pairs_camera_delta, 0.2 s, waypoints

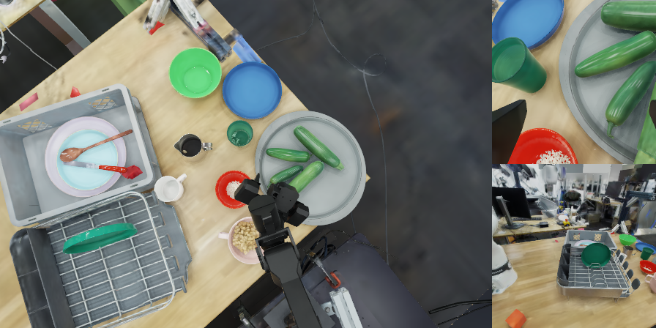R 69 53 910, 7 -63 78, 87 42 26, 85. Camera 1054, 0 -12 -99

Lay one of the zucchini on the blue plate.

position x=+75 y=+33 z=+59 rotation rx=+1.7 ry=-3.7 rz=+23.5
